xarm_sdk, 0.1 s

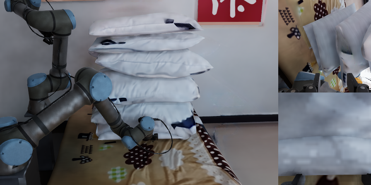R 653 104 19, 4 70 -71, 100 -7 0, 88. L 99 571 528, 67 -32 -67, 61 -29 74, 46. Camera 487 -1535 950, 7 93 -35, 100 -8 0
right.set_servo_cartesian([653.2, 104.5, 19.0, -179.6, -44.8, 85.9])
right.set_gripper_position(850)
left.set_servo_cartesian([98.7, 571.3, 528.5, 132.1, 0.1, 64.4])
left.set_gripper_position(448)

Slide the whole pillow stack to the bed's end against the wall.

right.set_servo_cartesian([653.2, 120.1, 19.5, -179.8, -45.0, 86.3])
left.set_servo_cartesian([98.5, 571.4, 528.5, 132.0, 0.2, 64.4])
left.set_gripper_position(450)
